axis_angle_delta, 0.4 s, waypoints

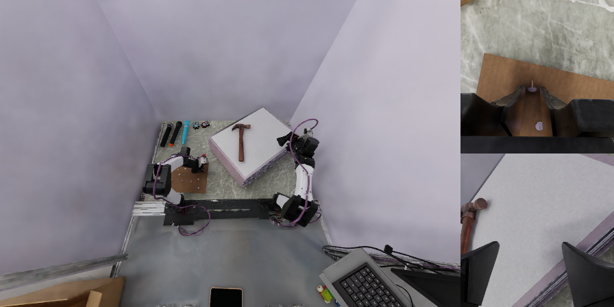R 342 -351 252, 93 16 -33, -4 -85 -52, 87. L 256 184 24, 9 -72 -69, -99 -14 2, 21. Camera -170 18 977, 51 -3 -86, -2 -100 3

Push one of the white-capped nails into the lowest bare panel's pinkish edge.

right position: 0.0 0.0 0.0
left position: 0.1 0.2 -0.1; rotation: 0.96 -0.26 0.09 0.6; gripper: 0.8
